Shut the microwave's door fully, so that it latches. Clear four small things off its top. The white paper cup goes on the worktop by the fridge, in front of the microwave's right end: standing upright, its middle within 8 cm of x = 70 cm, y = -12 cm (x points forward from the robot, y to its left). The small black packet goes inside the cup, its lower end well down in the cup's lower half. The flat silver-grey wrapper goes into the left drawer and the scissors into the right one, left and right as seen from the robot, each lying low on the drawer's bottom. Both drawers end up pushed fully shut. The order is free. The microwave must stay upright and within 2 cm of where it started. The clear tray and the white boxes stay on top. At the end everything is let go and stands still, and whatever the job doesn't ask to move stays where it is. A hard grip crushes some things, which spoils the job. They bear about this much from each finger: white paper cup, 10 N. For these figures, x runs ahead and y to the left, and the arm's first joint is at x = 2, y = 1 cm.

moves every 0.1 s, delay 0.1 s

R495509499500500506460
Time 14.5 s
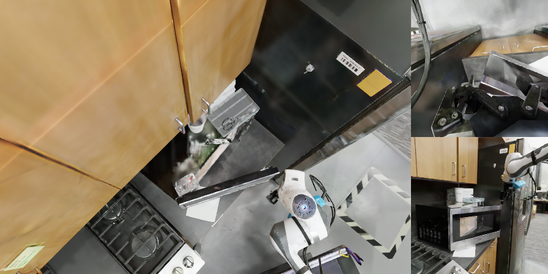C574 R569810289506595529421522443090e613740159

R490518498499501511460
R483530497499502519460
R480538497499502523460
R478540500499502526469
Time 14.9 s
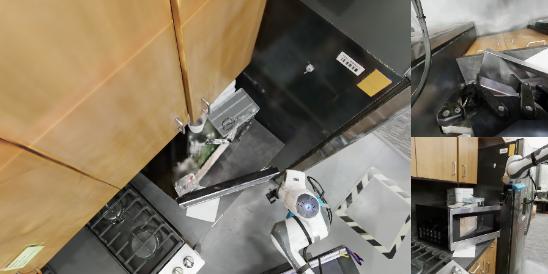C574 R565816289493596528417510445058e615740160

R478540502500503527478
R479529517500506523488
R482519530500509518500
R485510534500509512500
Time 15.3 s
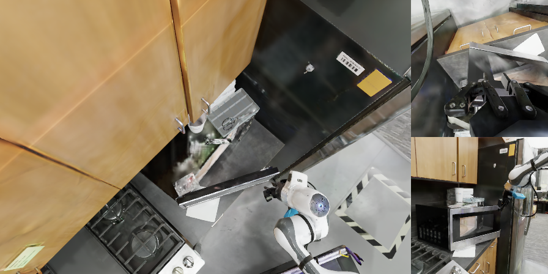C574 R559826292472592528414488450036e617739164

R485505542500510510500
R484501548500511509500
R485499548500511508500
R483499551499513509500
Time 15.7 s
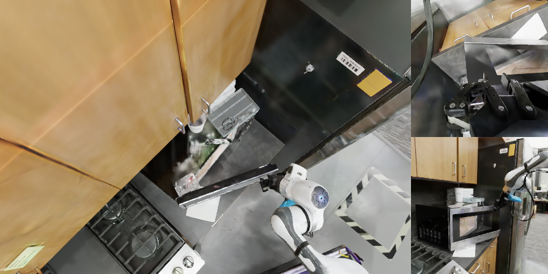C574 R555827302466589530411480459036e613738173

R481499552498515510500
R482499549498515509500
R480499550498517510500
R478499551497518511500
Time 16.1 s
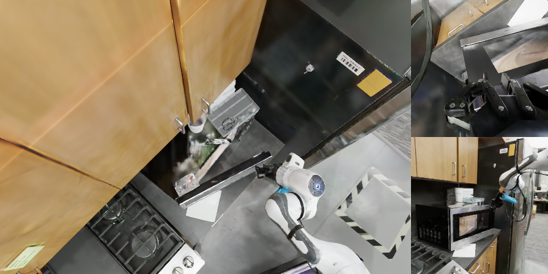C574 R550827314462586533409471471036e607738183

R479498545497516510500
R477499546497516510500
R475498548497517510500
R479498541498514509500
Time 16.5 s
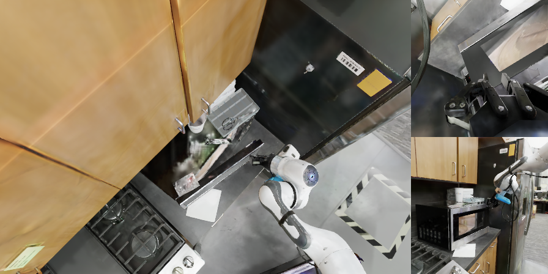C574 R544827325459584536409461486036e601739192

R478499540497513508500
R478499536497512507500
R479498534497511507500
R484498526498508505500
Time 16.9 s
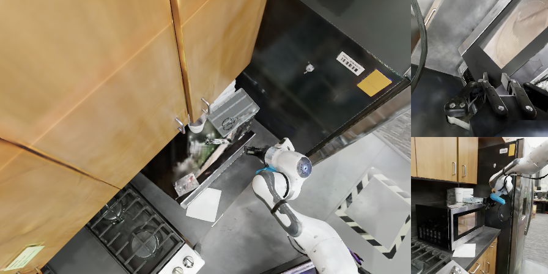C574 R538827333458582538411455497036e596742199

R485498522499506504500
R486498519499505503500
R487498516500504503500
R487498515500503502500
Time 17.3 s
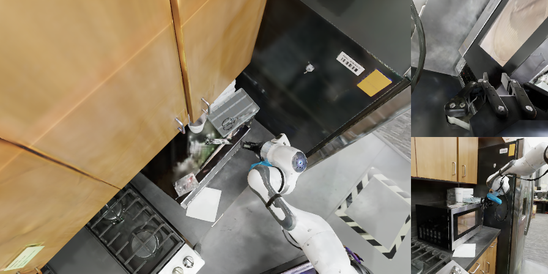C574 R535828338457582539412453501036e593743203

R487497515
R486497516
R484497517
R483497518
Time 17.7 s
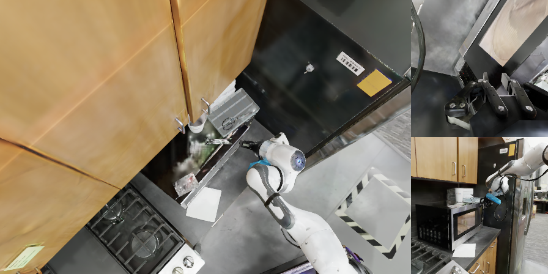C574 R534828339457582539412453502036e592744204

R483497519
R484497518
R486497516
R488497514
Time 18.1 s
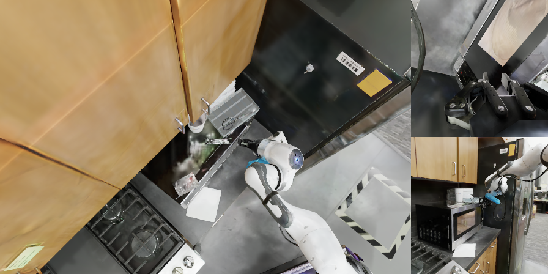C574 R533828340457582539412453502036e591744206

R489497512
R490497511
R491497510
R492497509
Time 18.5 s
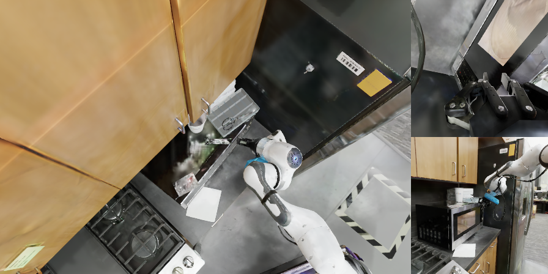C574 R532828342457581539412453502036e590745207

R494497507
R496497505
R497497504
R497497504
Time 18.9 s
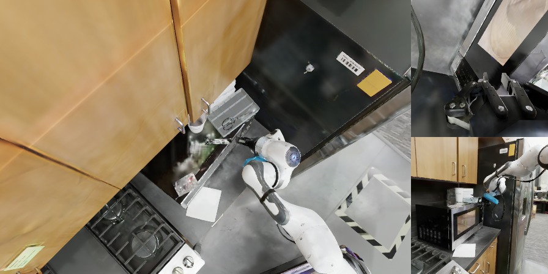C574 R531828342457581539412452503036e590745208

R497497504
R497497504
R497497504
R497497504
R497497504
R497497504
R497497504
R497497504
R506502493497502502500
R515508482494504504500
R516509481494504504500
R524514470492505505500
R530516460490505505500
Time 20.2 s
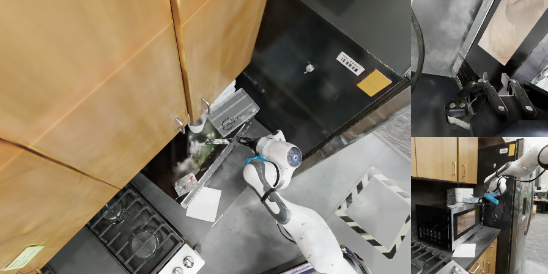C574 R533830342456581539414450509036e591745207

R535517450489505506500
R531512454491503505500
R532513452491504505500
R533516451491504506500
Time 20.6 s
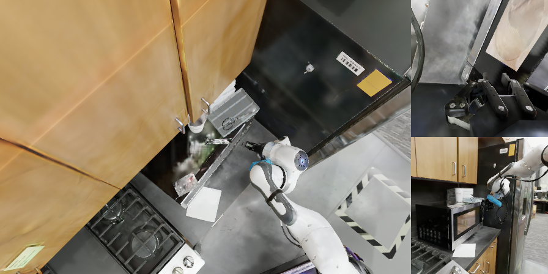C574 R539834335455582535417447518036e593743204

R536521448490504506500
R531517454492503505500
R531520456494502505500
R531522457495502506500
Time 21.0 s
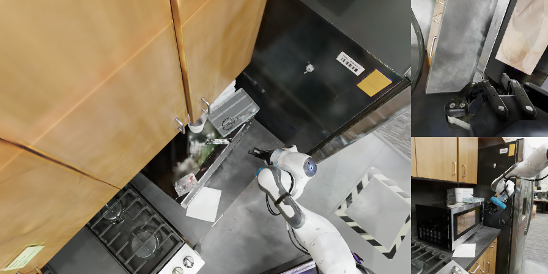C574 R547840328454583532421445528036e597742201

R534528456495503506500
R530523462497501505500
R530525464498502505500
R530527466499502505500
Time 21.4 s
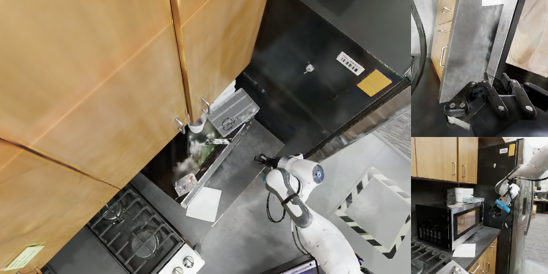C574 R554848321450582530426442534036e599741199

R533532466500503505500
R529526470501502503500
R530528472501503503500
R529531474502503503500
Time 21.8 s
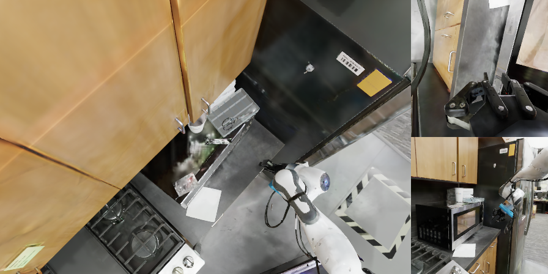C574 R560856316448579531431439539036e600741199

R532537474502504504500
R528532478501502502500
R529534478501502502500
R528535479502503503500
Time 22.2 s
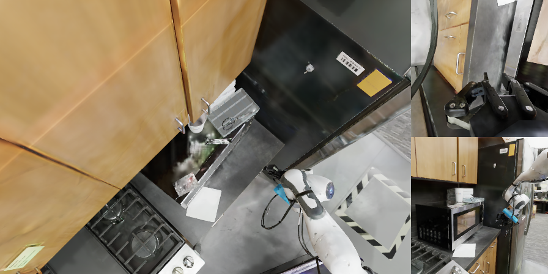C574 R567865313446577534435436542036e599742202

R529539477502503505500
R524532478501502504500
R523534480502502505500
R520536483504502506500
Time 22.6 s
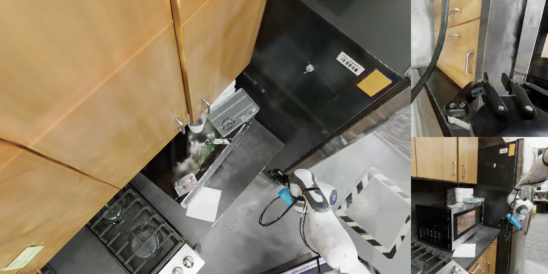C574 R573875311445575538440434545036e598744207

R520541483505503507500
R518534484504502505500
R515537488505502506500
R509538493507502507500
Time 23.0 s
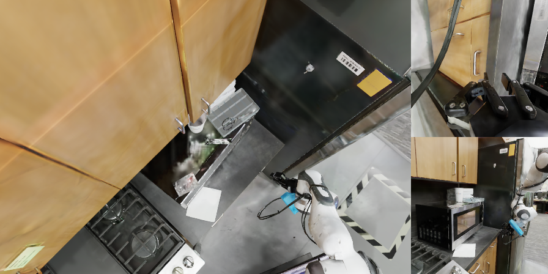C574 R577886309442570542447429546036e596748215

R507542497510503509500
R508535497508503506500
R505537501509503506500
R500537506511503507500
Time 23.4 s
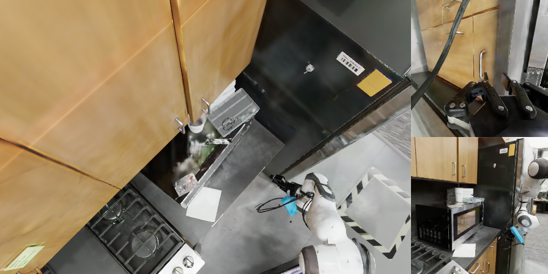C574 R578897310438562549455421543036e595755225

R497534507512503507500
R496534506510502506500
R497532506509502505500
R495526508508502504500
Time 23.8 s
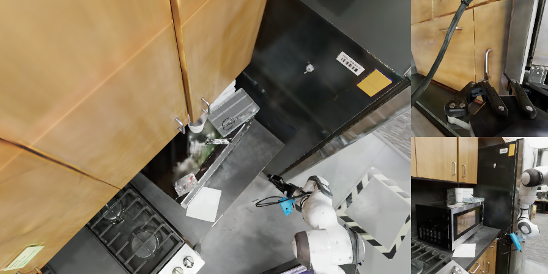C574 R575908313435552556463415537036e593764235

R493522510508502503500
R490517511506501502500
R489513511505501501500
R493507507504500500500
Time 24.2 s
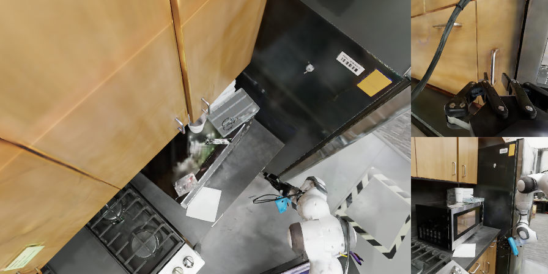C574 R571915317434547559468412534036e591772242

R495504506504500499500
R497502504503500498500
R497501504503501498500
R499500500502501498500
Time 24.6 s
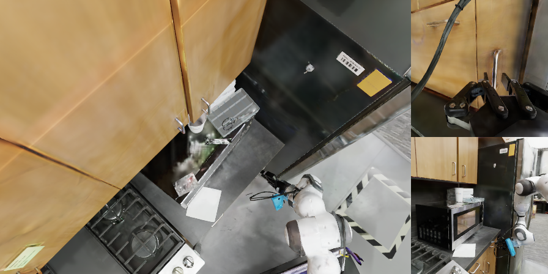C574 R568917321433545559469411533036e590776244

R500501499502500498500
R500501498502500497500
R500502499502500497500
R499502499501501497500
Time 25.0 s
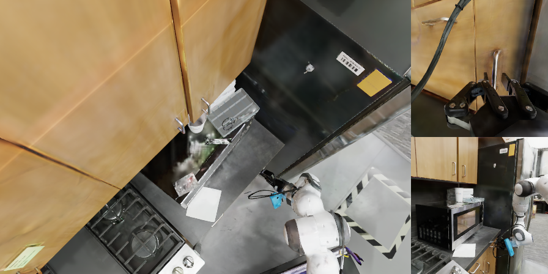C574 R566917323433544560469410532036e590777245

R499502498501501497500
R501501496501501497500
R503500495501500496500
R505500494501500496500
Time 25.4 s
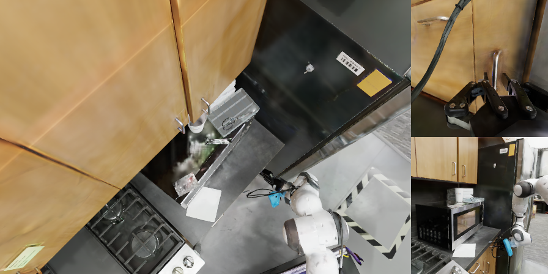C574 R564918324433544560470410532036e589778245

R506499493501500496500
R506499492500500496500
R506499492500500496500
R505498492501500497500
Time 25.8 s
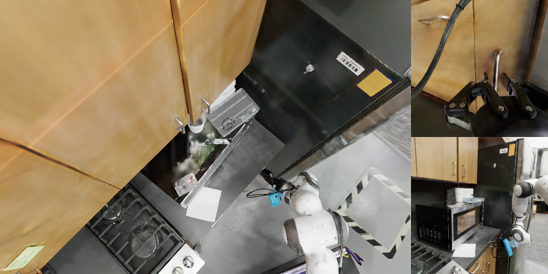C574 R565919324434545560468411532036e589779245

R503496493
R502495494
R502494496
R501493499
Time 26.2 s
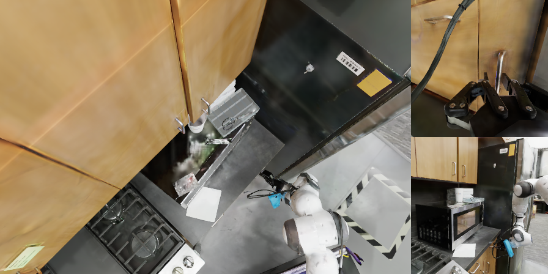C574 R566919322434546560466411531036e589778245

R501495500
R501497501
hold
hold
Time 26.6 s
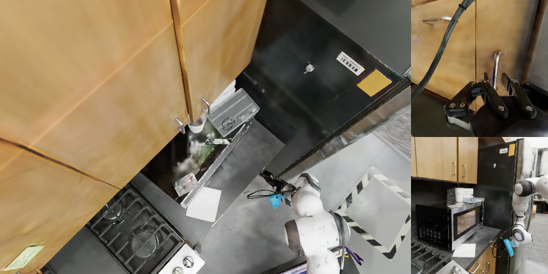C574 R566917322434545560467411530036e590777244

R501502501
R501502501
R501502501
R501502501
R500502501
R500502500
R499502500
R499502500
R499502500499500500464
R499502500499500500464
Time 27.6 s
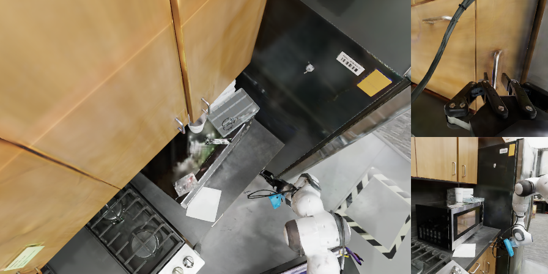C574 R566917322434545561467411531033e590777244

R499502500499500500468
R499502500500500500477
R510502490497500498487
R521503480495500495490
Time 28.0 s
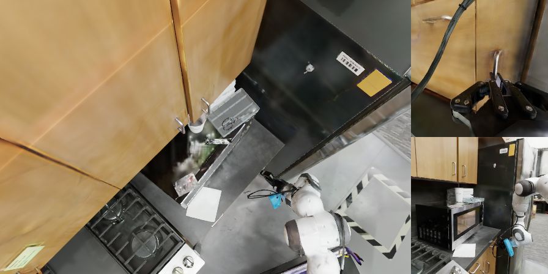C574 R566917322435545561467411531011e590776244

R531503469493500493490
R542504460491500491490
R543504458490500491490
R546504455490500490490
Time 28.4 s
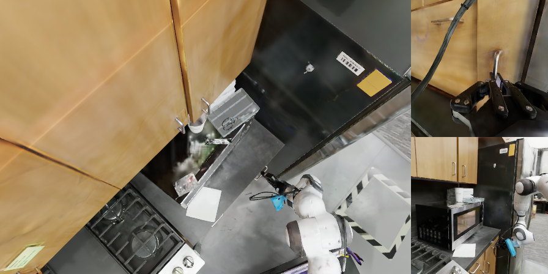C574 R572917317437550559463414534011e591773242

R548504454489501490490
R543504458490501491490
R544504457489501490490
R545504455489500490490
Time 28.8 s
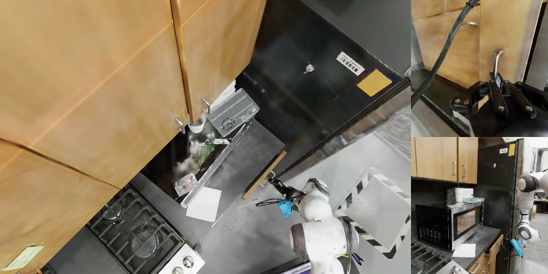C574 R581917308441559555456419539011e593769239

R541504459490500491490
R542504458490501492490
R540504460490501492490
R538504462490501492490
